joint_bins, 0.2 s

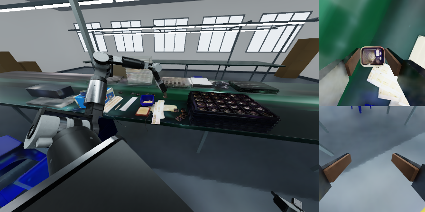R joints 111 -78 -86 -79 18 52 -9, 711 -447 -342, 76 4 -65, 3 -100 -2, 74. L joints -45 53 53 -81 -134 53 14, 753 493 50, 35 -23 -91, -56 -83 0, 44. Torso joints 338. Base. Head 40 33. Camera 114 36 437, 64 54 -55, 64 -77 0

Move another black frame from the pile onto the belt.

128 128 128 128 128 128 128 255 151 132 116 182 116 152 163 109 128 128 128 128 128 128
